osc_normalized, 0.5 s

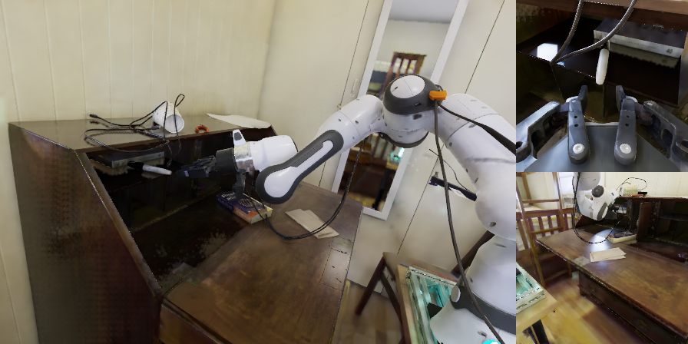R 794 -8 148, 85 36 -38, 39 -92 0, 41. Camera 341 583 428, 32 -89 -32, -91 -39 17

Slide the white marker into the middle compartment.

[-0.001, -0.001, 0.001, 0.000, 0.000, 0.000, 0.06]
